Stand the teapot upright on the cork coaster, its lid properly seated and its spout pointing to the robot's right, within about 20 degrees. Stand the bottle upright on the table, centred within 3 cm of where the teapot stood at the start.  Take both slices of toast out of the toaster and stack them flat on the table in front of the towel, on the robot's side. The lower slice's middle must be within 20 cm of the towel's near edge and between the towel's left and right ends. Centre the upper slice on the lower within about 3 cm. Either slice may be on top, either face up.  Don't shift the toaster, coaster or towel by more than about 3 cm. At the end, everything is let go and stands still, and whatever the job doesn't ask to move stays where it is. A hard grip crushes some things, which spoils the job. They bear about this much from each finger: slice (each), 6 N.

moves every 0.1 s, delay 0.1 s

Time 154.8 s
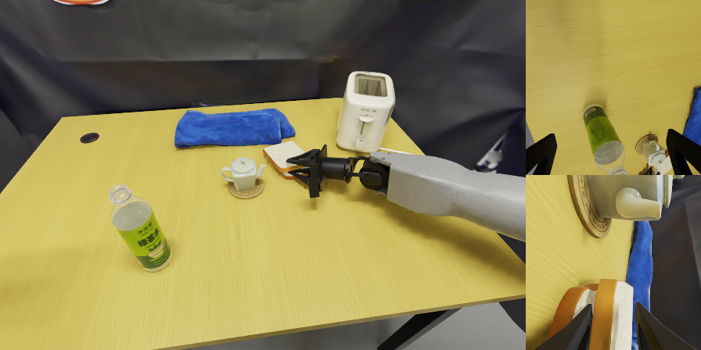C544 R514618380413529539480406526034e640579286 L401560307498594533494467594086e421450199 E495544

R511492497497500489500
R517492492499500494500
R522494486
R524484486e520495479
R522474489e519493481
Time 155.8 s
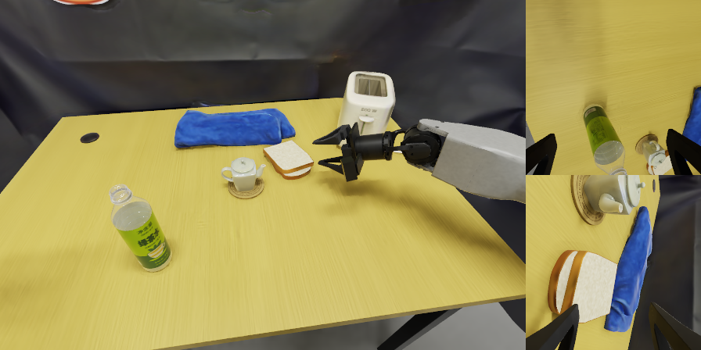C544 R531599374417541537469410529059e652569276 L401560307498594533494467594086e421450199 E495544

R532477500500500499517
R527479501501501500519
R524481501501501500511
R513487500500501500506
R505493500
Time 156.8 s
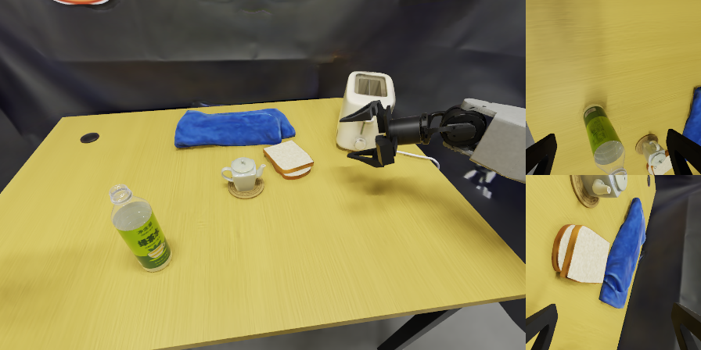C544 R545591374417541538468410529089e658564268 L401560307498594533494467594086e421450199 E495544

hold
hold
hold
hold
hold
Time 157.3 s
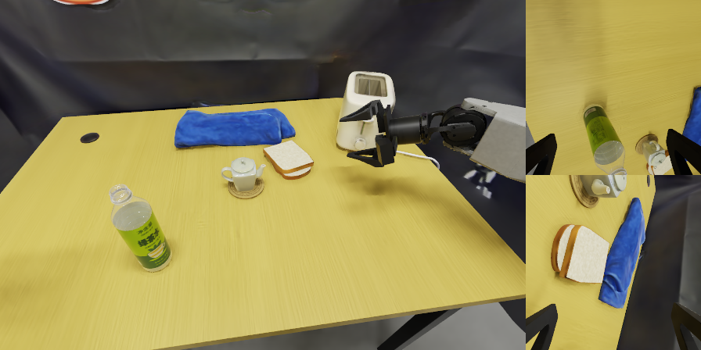C544 R545590374417541538468410529089e658564268 L401560307498594533494467594086e421450199 E495544

hold
hold
hold
hold
hold
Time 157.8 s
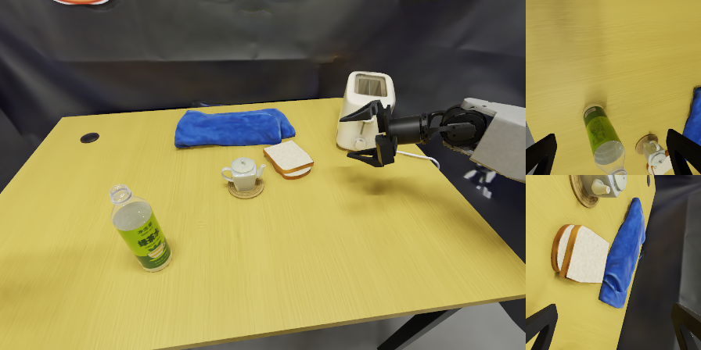C544 R545590374417541538468410529089e658564268 L401560307498594533494467594086e421450199 E495544

hold
hold
hold
hold
hold
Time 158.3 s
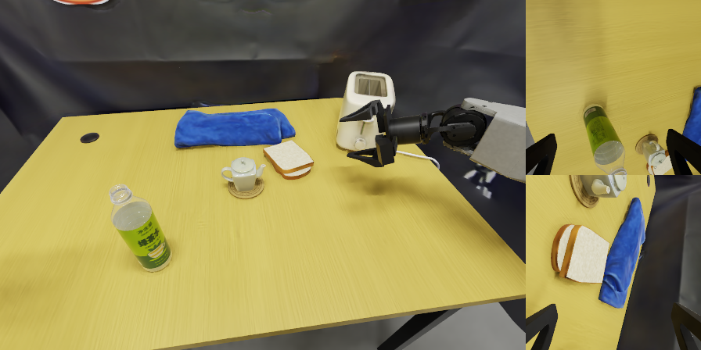C544 R545590374417541538468410529089e658564268 L401560307498594533494467594086e421450199 E495544

done
